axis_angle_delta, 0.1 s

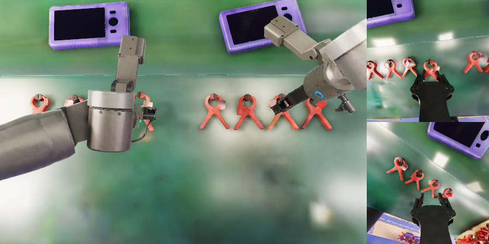R 447 -221 90, 3 2 -100, 56 -83 0, 47. L 435 102 59, 25 1 -97, -10 -99 -4, 33. Camera 301 -3 696, 17 1 -99, 0 -100 -1

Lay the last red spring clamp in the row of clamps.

right position: 0.0 0.0 0.0; gripper: 4.8
left position: 0.4 0.7 -2.3; rotation: -0.28 -0.05 0.96 5.0; gripper: 1.8
